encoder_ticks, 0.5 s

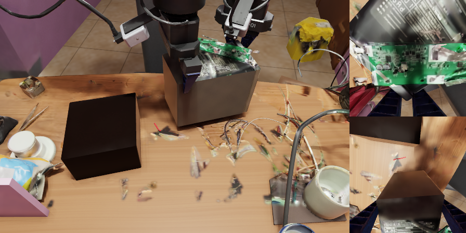R joints -65 -21 66 -93 -57 93 66, 291 8 148, 1 -8 -100, -97 -26 1, 103. L joints -24 48 -51 -134 35 96 42, 205 150 132, 11 -5 -99, -41 -91 0, 17. Camera 712 0 516, -63 0 -77, 1 100 -1
1308,1813,2799,985,1404,3103,2804,103,1775,2589,1468,526,2450,3137,2528,17

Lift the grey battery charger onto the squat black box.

1223,1743,2756,923,1298,3146,2802,92,1642,2580,1509,474,2590,3239,2440,0
